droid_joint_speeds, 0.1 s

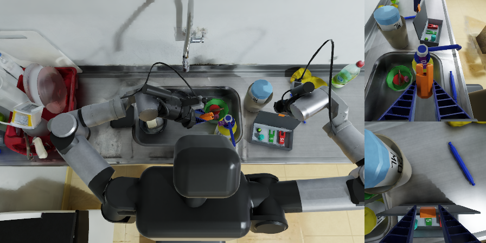R joints 14 -111 -24 -116 -96 67 -46, 362 -408 260, 34 -8 -94, -22 -98 0, 40. L joints -81 66 -61 -119 108 41 111, 321 -64 304, 2 -81 -59, -100 -2 0, 28. Camera -18 29 1218, 33 0 -94, -1 -100 0

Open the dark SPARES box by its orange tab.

[-0.02, 0.03, -0.02, -0.01, 0.01, 0.04, 0.00, 0.60, 0.00, 0.00, 0.00, 0.00, 0.00, 0.00, 0.00, 1.00]
